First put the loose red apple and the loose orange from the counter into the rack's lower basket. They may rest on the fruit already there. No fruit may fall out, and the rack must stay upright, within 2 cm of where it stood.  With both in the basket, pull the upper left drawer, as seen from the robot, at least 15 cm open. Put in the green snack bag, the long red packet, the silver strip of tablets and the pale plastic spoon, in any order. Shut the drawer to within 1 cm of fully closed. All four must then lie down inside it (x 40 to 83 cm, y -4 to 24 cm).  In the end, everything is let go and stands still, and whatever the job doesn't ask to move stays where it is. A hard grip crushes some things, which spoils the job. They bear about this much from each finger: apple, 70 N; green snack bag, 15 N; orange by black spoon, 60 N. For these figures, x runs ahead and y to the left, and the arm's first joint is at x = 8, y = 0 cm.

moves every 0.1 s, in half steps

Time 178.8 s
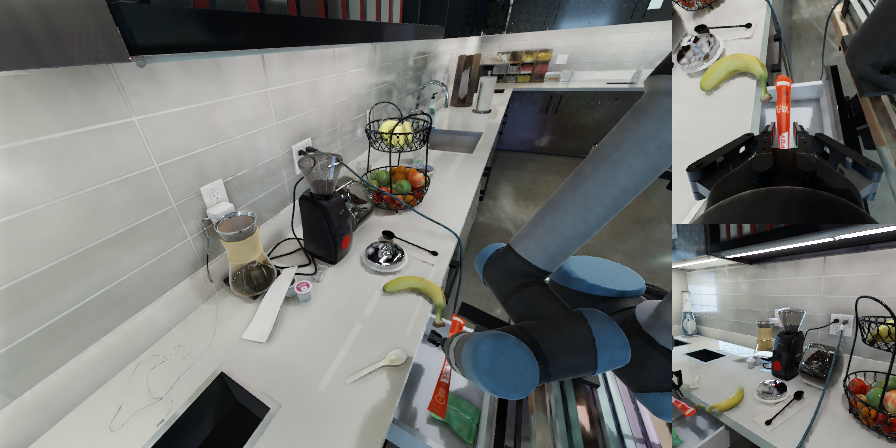C533 R557649339513581557585520452028

R500670518508506509490
R496668521508502509490
R494664524507502507490
R487646525507502507490
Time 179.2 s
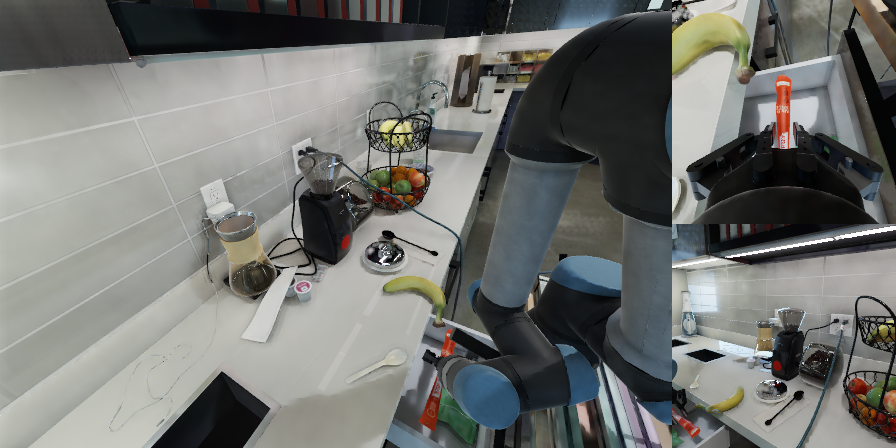C533 R557669341511580559584525451028

R481628526505502505490
R478596523
R479572518
R484546513
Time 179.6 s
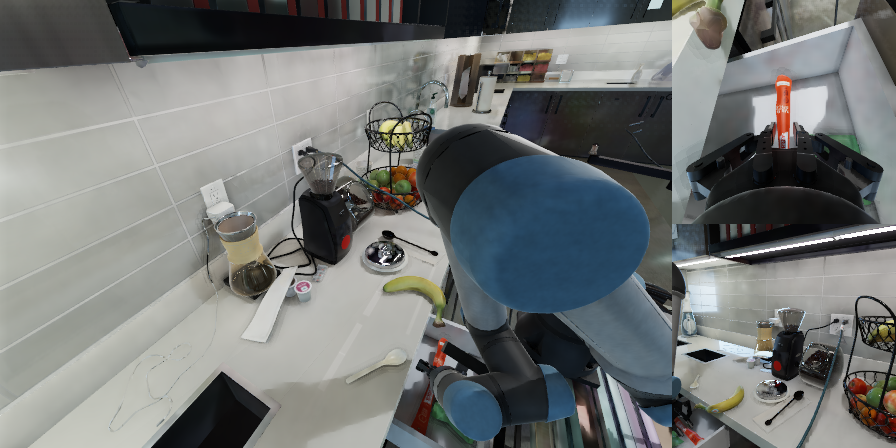C533 R554682344509579561583528451028

R489528508
R495516505500500500514
R497510505500500500511
R498506502500500500511
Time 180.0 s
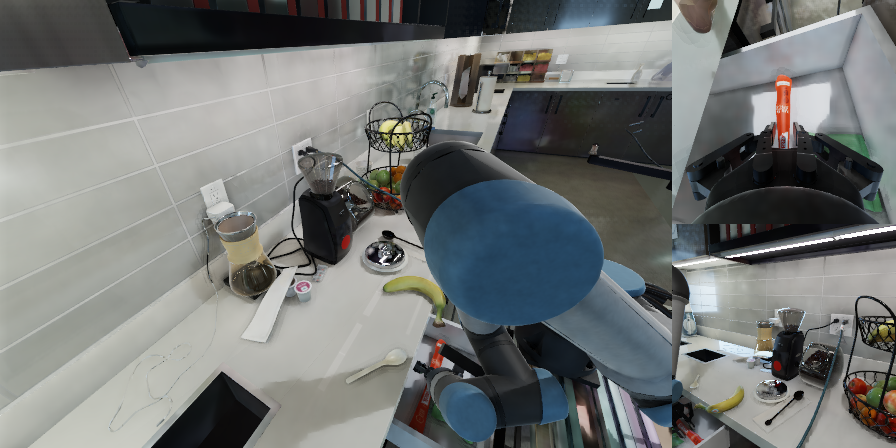C533 R553684344509579561583528451028

R498504502500500500511
R498502502500500498511
hold
hold
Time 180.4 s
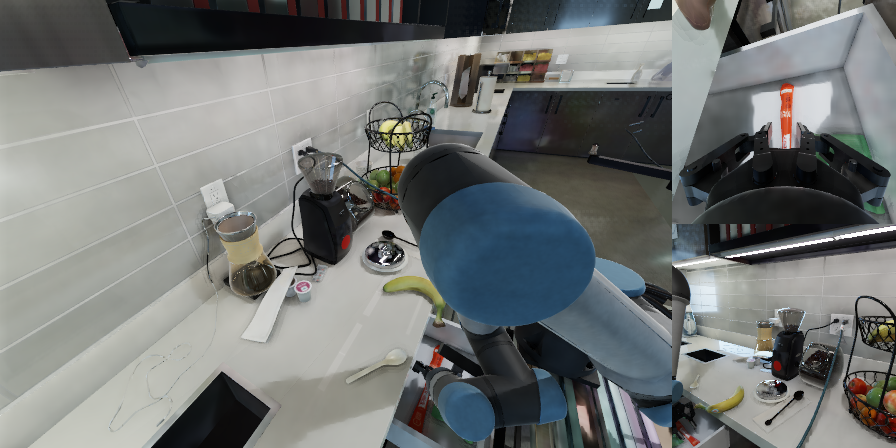C533 R553685345510579561583527451039

hold
hold
hold
hold
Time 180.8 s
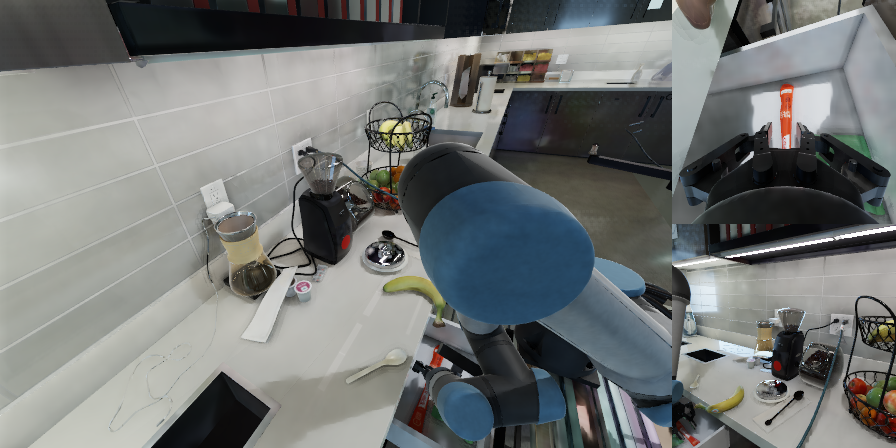C533 R553685345510579561583527451039

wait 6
R507492497
R513482491
R523454481
R529426472498500498500
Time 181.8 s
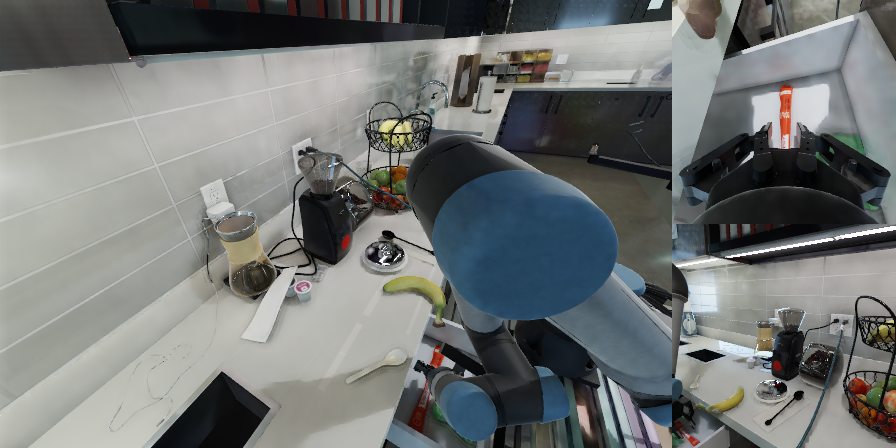C533 R554682344510579560583527451039

R527386458493500493500
R523354449488500488500
R515326450486500492500
R510306457485500497500
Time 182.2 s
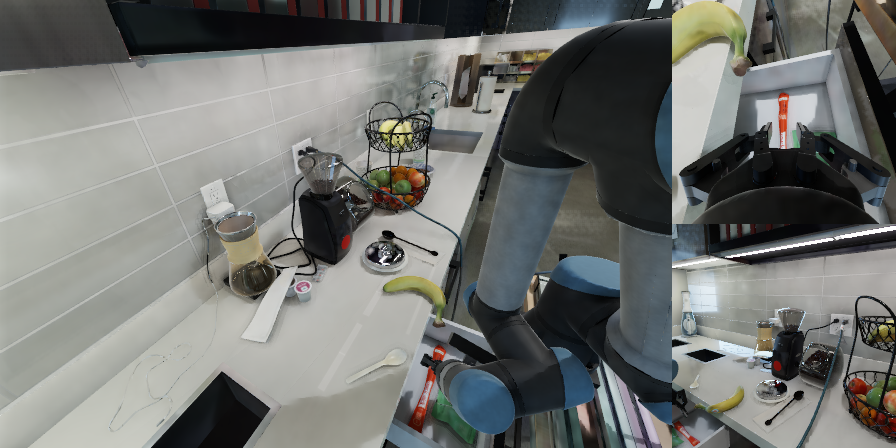C533 R556666338512581557584522450039

R498296488486502511500
R485290517488504525500
R450314559490504534505
R418338589492506542505
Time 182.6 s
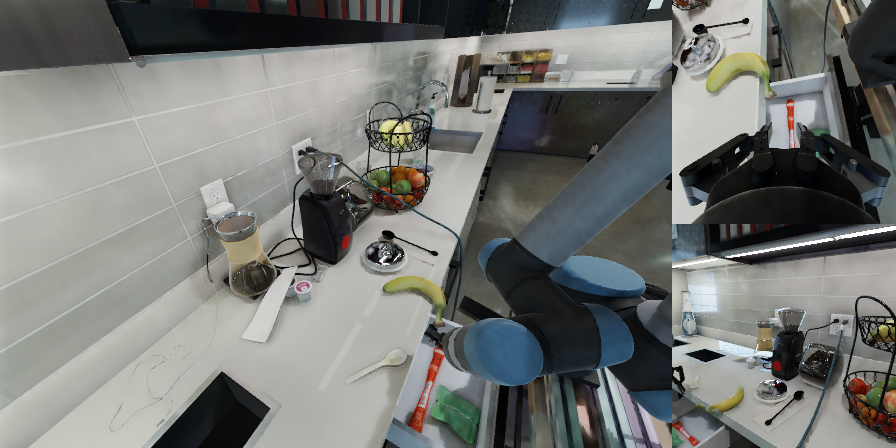C533 R554642339506585552581526448039

R385390612494506542512
R360434627494506540512
R345466634495506538516
R338484640495506536513
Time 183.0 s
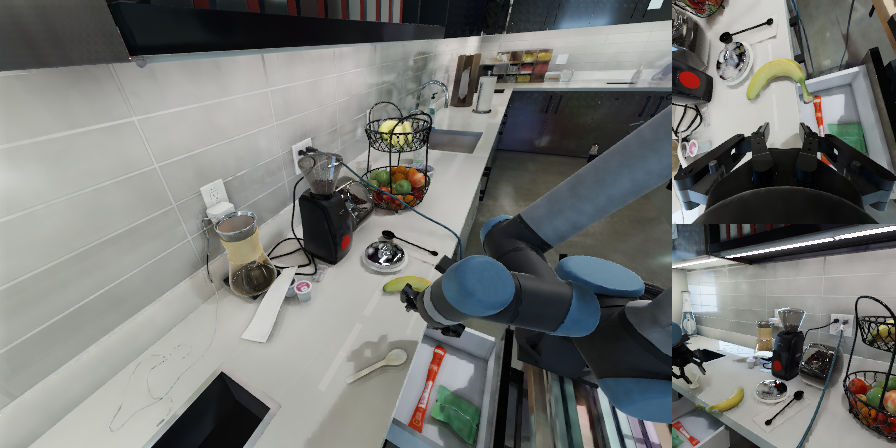C533 R538632353493587550574538445049

R334496640494506534516
R334500642494506532513
R332502643494506532516
R332504643494506532513
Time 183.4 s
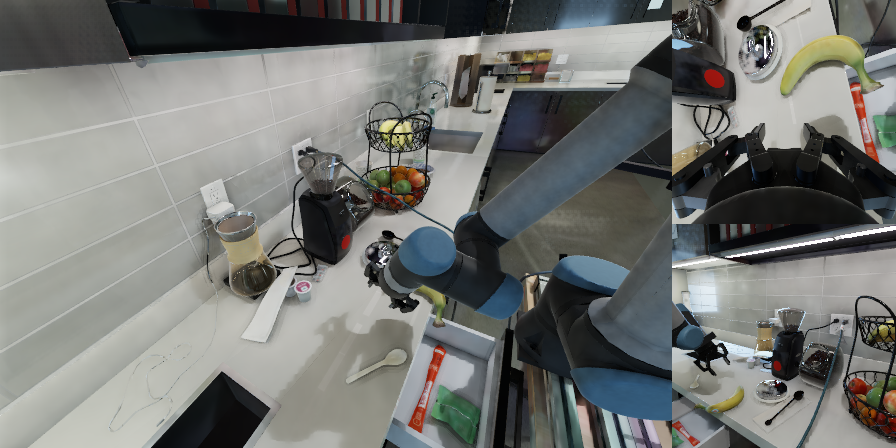C533 R518632369482586548567546442062

R332504641494506532516
R332506641494506532513
R332506641494506532516
R332506641494506530513
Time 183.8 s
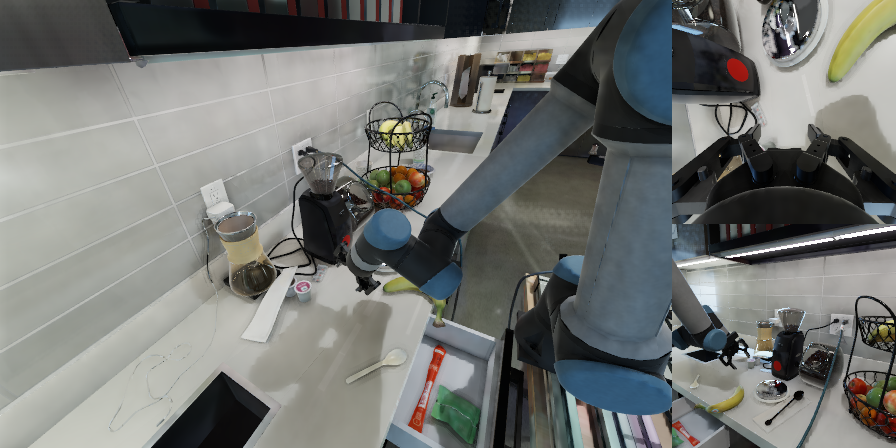C533 R497632386472584546559553439075

R342520633495504525512
R353532626496504519509
R378544607496502513505
R398552591498502509500
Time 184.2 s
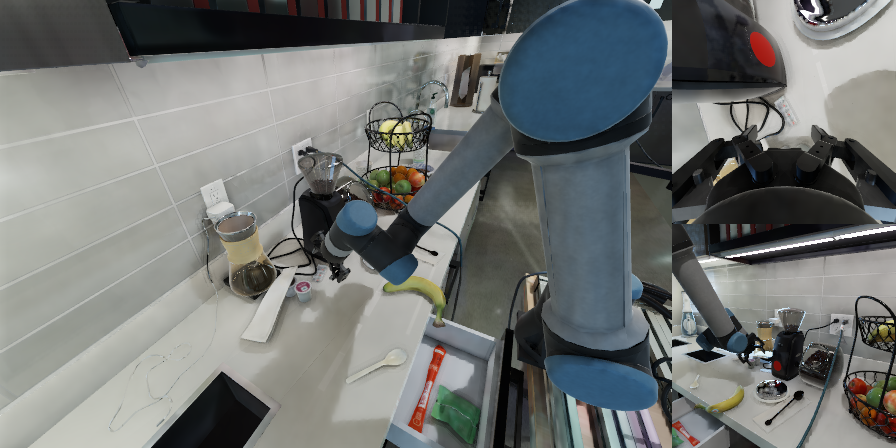C533 R480634401465582545552557437085

R426546569
R447540551
R466528533
R481518520
